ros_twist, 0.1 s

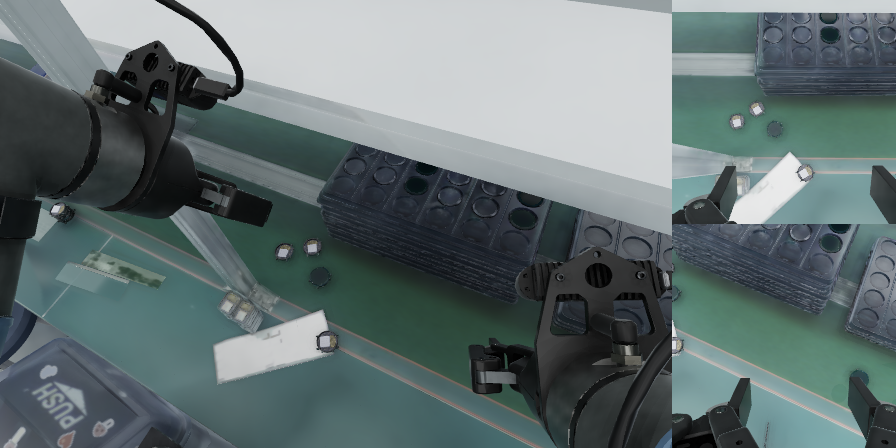R 375 -198 383, 44 19 -88, 43 -90 2, 68. L 373 147 457, 45 1 -89, 2 -100 0, 88. Camera 207 -141 833, 41 36 -84, 47 -87 -15

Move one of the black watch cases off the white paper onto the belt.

right_twist: {linear: {x: -0.001, y: 0.194, z: -0.202}, angular: {x: 0.02, y: 0.03, z: 1.04}}
right_gripper: {position: 0.068}
left_twist: {linear: {x: 0.000, y: 0.000, z: 0.000}, angular: {x: 0.00, y: 0.00, z: 0.00}}
left_gripper: {position: 0.088}
